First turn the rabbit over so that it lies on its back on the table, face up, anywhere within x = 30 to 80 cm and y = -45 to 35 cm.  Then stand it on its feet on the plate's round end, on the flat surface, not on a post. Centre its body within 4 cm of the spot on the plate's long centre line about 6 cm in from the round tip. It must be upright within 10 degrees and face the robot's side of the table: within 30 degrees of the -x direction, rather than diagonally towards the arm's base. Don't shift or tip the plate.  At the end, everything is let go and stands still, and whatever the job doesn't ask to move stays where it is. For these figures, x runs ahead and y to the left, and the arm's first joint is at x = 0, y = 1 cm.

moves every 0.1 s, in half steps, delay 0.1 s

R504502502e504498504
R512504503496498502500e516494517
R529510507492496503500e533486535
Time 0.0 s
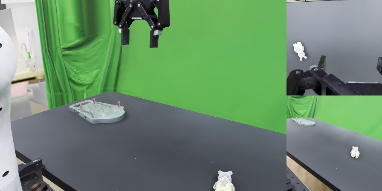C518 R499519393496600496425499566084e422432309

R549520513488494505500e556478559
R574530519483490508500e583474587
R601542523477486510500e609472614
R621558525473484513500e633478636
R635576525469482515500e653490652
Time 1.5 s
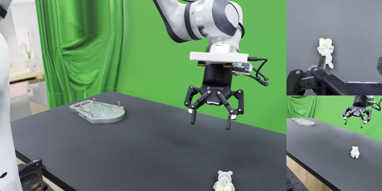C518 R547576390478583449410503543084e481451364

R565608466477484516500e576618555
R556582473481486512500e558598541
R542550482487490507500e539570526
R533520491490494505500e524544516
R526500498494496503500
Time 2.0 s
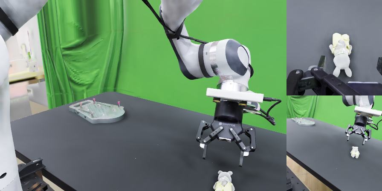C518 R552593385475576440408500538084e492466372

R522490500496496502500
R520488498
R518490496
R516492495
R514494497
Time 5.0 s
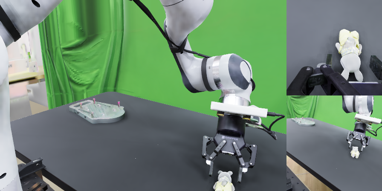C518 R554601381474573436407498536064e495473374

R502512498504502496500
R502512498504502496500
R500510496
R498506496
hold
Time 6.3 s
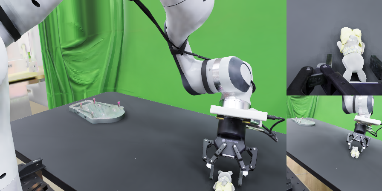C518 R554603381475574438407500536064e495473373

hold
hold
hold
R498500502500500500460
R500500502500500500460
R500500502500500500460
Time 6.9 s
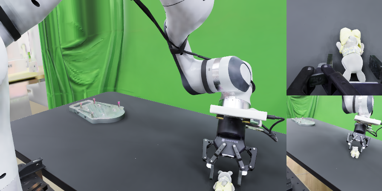C518 R554602381475574438407500536058e495473373

R500502500500500500460
R500500500498500500460
R500500500498500500465
R500484504502498498468
R501468508506496497468
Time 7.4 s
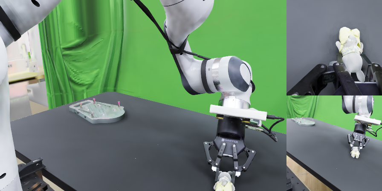C518 R554602381476574438407500536033e495471373

R500458522517488492468
R499456534531480489490
R494460543539474488490
R488464541543472490490
R486470540546470494490
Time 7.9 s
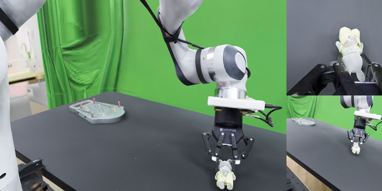C518 R555597389487585449404502527033e490462369

R485474538548470493490
R489478535548470495490
R489478537548470497490
R490478539548472499490
R490480543550472501490
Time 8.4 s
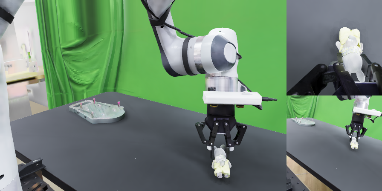C518 R554593398499596474400501508033e485451360

R490480545551472503490
R492480545551472503490
R494482545551472505490
R498482544551474505490
R500484546549474505490
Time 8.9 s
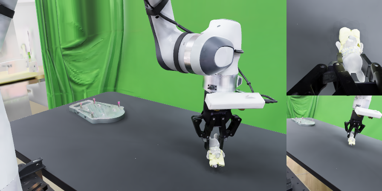C518 R552590408499600504400499490033e485447351

R502486546549474505490
R505488548549472507490
R507490550549472509490
R509496553549474511490
R511502557551474513490
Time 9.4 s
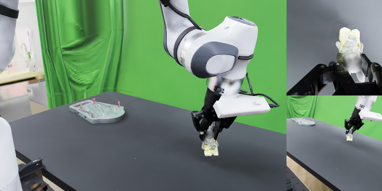C518 R550586414492596528403499474033e489447342

R514504563552474517490
R517504569552474519490
R521502572552474523490
R521500570552476523490
R524500560544482520490
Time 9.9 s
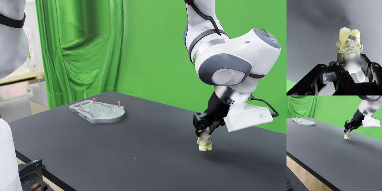C518 R548586423474584549410498455033e499455331

R525508548534490515490
R524514538525496510490
R521516532519498508490
R517516527517500506490
R518516522515500507490
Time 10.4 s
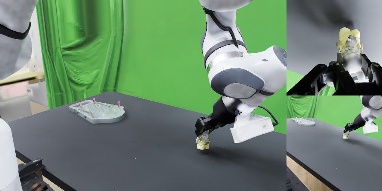C518 R549588427468577555413499451033e506463327

R518516520515500505490
R520514518515500505490
R520510516512500503490
R521506514510500503490
R521502512510500503490
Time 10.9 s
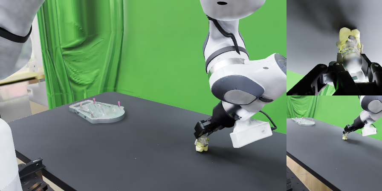C518 R548591428466575557413499450033e508466327

R521500512510500503490
R519502512510500503490
R517502510508502503490
R511504507506502503490
R506504501
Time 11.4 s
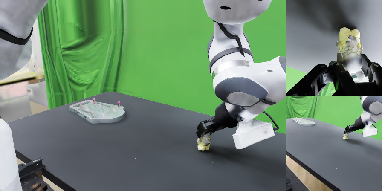C518 R551591430466573560413500450033e509468326

hold
hold
hold
hold
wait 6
R498498498498500498534
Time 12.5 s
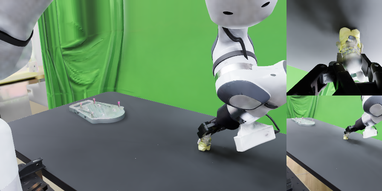C518 R551591430465571561413500451033e510469326

R498498498498500498534
R498498496489500493534
R498500496481500488526
R498502496466500481518
R497504494455500474510
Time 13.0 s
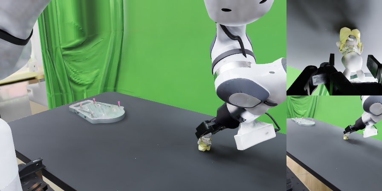C518 R551591430467575557413500450064e508466330

R497502494447500471500
R499500492445500467500
R501498488445500467500
R502498484445502467500
R504502482447502467500
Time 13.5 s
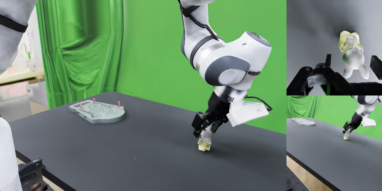C518 R551591430481594530414499449066e498458346

R504504484449502467500
R502506484449502469500
R502508484449502469500
R505508485447504471500
R507508487447504471500
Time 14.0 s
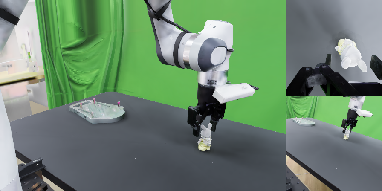C518 R551591429499600502414500448066e488454360

R511508491449502469500
R515510493449502469500
R518514494449502467500
R520520496449502467500
R522526498449502467500
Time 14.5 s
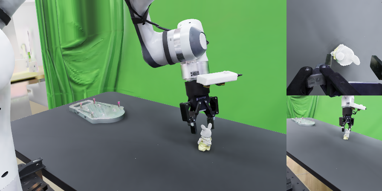C518 R550588426518593469414499448066e479456373

R524528500449502467500
R526528502446500465500
R526526502446500465500
R527526506461500472500
R527528508476500480500
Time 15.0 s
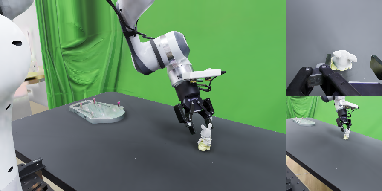C518 R550588425532576443414497449066e475464384

R529524505489500487500
R528518499493500491500
R526516498495500490500
R520516498495500492500
R512520499495500494500
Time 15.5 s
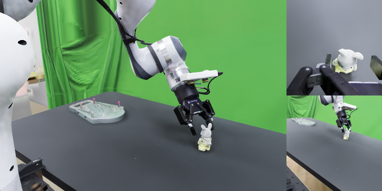C518 R552589426535572440414499449066e475469388

R506518499
R502512502
R500504502
R498498502
R496494502
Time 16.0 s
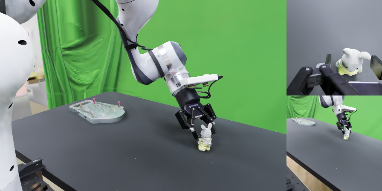C518 R554592426537570439414500449066e475471389

R496494500
R498496498
R498496496
R498496496
R498496496
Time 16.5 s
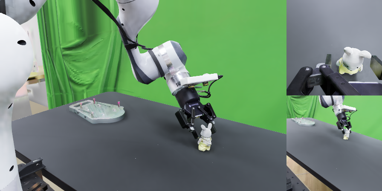C518 R554592426536570439414500449066e476471389

R496496498
R496496498
R496496498500500500460
R498498496500500500460
R498500496500500500460
R497502494500500500460
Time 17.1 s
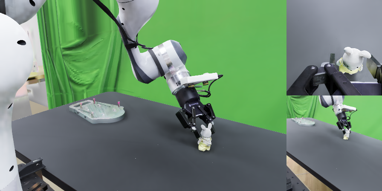C518 R554592427536571439414500449046e476471389

R498502496500500500460
R498500496500500500463
R494484503504498502468
R491466507509494505468
R476468518521486512468
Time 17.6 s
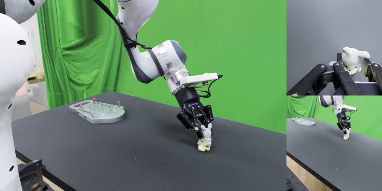C518 R553591426536570439414499449033e475470388

R460476528532480521490
R447488529539474528490
R440496526541474532490
R434502524542474536490
R432506527542474538490
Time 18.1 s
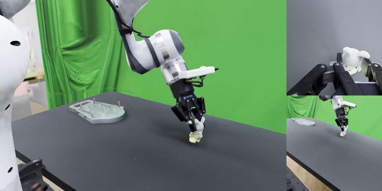C518 R547588432534584458421501438033e475459380

R432506528540474540490
R435506530540474540490
R437506532538474541490
R439508532538474541490
R441508534536472541490
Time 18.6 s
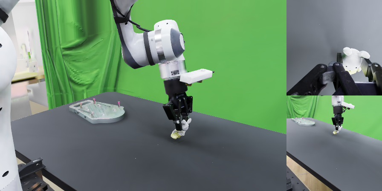C518 R533590438514598486434499425033e478451369

R443510536536472543490
R445510537536474543490
R447512539534474543490
R450516543534474543490
R450522547532474545490
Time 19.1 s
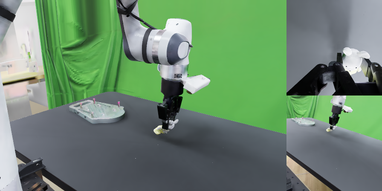C518 R522590442491600503447498415033e483450362

R449528551531476547490
R449530551529476552490
R451528557527476554490
R454526563527476556490
R460524564525478554490
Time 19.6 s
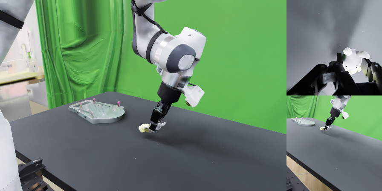C518 R510593446464592512462497407033e493457357

R466524562523482550490
R471522557520484544490
R483524550517490535490
R492526543515496527490
R497526536512498521490
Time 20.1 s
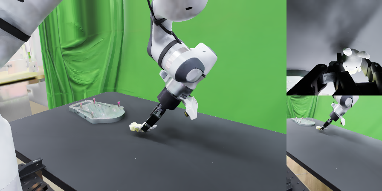C518 R502596451442580513475497403033e503469356

R499524532512500517490
R501522530509500515490
R501522528509500515490
R502520526509500513490
R504518526507500511490
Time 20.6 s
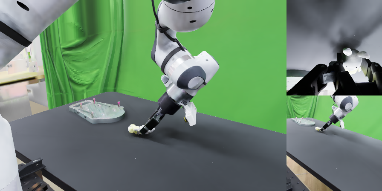C518 R501599452438577513477498403033e506474357

R504514524507500511490
R504510522507502509490
R506508522507502507490
R506508522507502507490
R506508522507502507490
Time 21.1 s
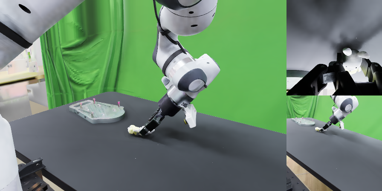C518 R501600453437576514477498403033e507476357

R504508518505502508490
R503508514503500506490
R503506508
R502504504
hold
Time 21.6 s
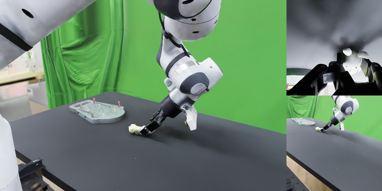C518 R501601456433573516476500403033e508479358

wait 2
R502500496
R502500496
R502500496
R502500496
R500500496
R500500496
R502500496500500498532
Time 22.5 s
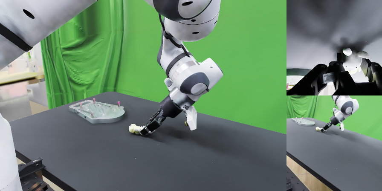C518 R502601456434573516477500403033e508479359

R502500496500502498532
R527464489500502500532
R551430485500502502525
R547430488502500502517
R533442489502500504509
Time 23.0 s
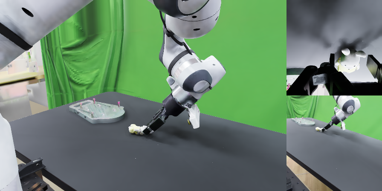C518 R505598455434574516476499403060e507478358

R511466493
R496484498
R490492501501498506500
R490492501501498506500
R492494503
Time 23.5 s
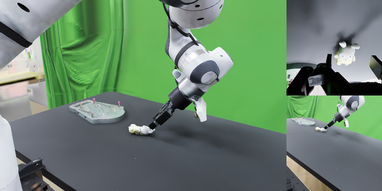C518 R509593453434574515477499403065e507475356

R496494504
hold
hold
R502504502
R502504502
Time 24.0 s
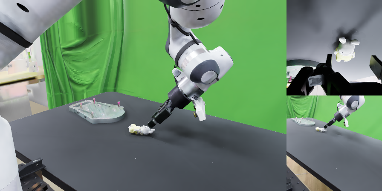C518 R508592454433573516477500403065e507475356

R502504502
hold
hold
hold
hold
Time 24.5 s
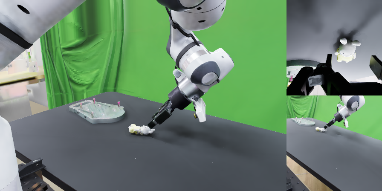C518 R508592454433572516476500403065e508476356

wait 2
R490516501
R480528504
R474536506
R473540509
R479538510
R483534508
R488530505499504494500
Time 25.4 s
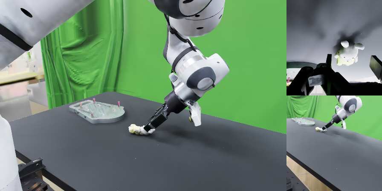C518 R504597455431571515478499402065e508479357

R490528505499504494500
R490528503499504494500
R488528503499504494500
R492524501499502494500
R494520499499502494500
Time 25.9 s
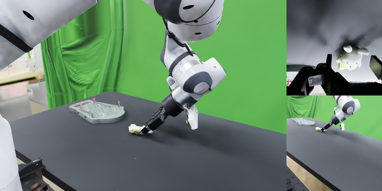C518 R502599456431571516477500403065e509480358

R498516498499502494500
R500514498499502494500
R502512498499502494500
R502512498499502494500
R500510496497502494500
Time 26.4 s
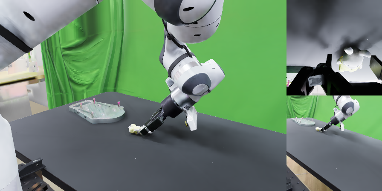C518 R502600457432571517477500403065e509481358

R500508496
R500502496
R502498496
R502494496
R504494496
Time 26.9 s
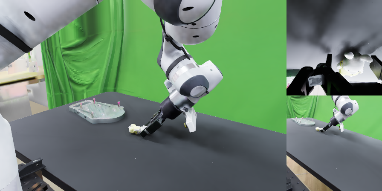C518 R501602456433572517476500403065e509481359

R502494496
R500496496
hold
hold
hold
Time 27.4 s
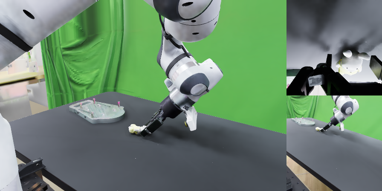C518 R501601456434573516476499403065e508480359

hold
hold
hold
R500500502502500500460
R500500502502500500460
R500500502502500500460
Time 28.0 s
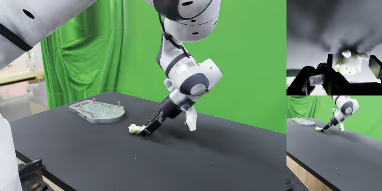C518 R501601456434573516476499403053e508479359

R500502502502500500460
R500500502502500500460
R500500502502500502465
R498484502500498500468
R498468504500498500468
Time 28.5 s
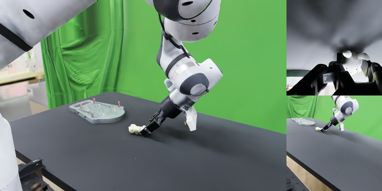C518 R501601456434573516476499403033e507478359

R487444515499490486468
R476422524496482474490
R465420531492474463490
R459426534490470455490
R459442536491470451490
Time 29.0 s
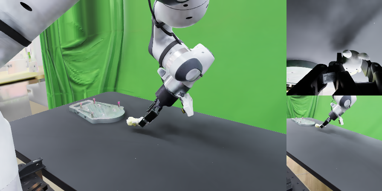C518 R498591461443582509487502401033e501471362

R461458532493470450490
R469472529495472450490
R474480527497472450490
R476482526499472450490
R477480528501472450490
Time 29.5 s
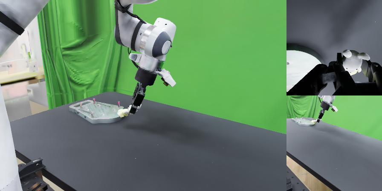C518 R489585470470595499508501400033e487461370

R477478530505474451490
R477476532507474451490
R477478532509474451490
R477478532510474453490
R475480534512474453490
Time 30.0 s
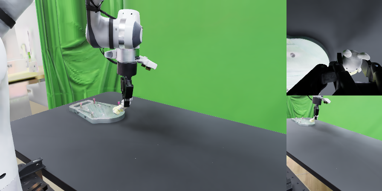C518 R483582478501600501528501404033e475455376

R475480534514474455490
R473482537518474454490
R473484535520474456490
R473486535520474458490
R473486537522474460490
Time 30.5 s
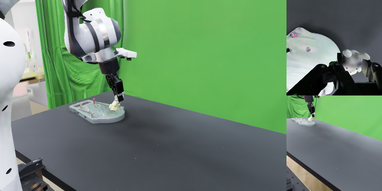C518 R476579486528595515547500412033e463452379

R474488539524474462490
R474488541526474461490
R472490541529474463490
R470492541529474465490
R475508536527478471490
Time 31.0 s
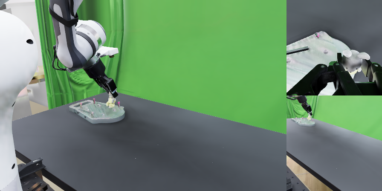C518 R470577493544583535563499422033e455451382

R481522530524484478490
R488532525519488484490
R496532520511494491490
R503534516508500495490
R509532515506502497490
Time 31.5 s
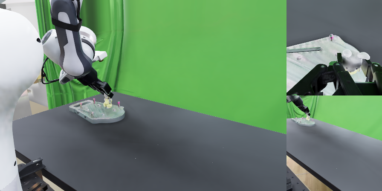C518 R465579496549572550572499430033e450453384

R510532517504504498490
R510532519
R508532519504504500490
R508532521506504499490
R510530521506504497490
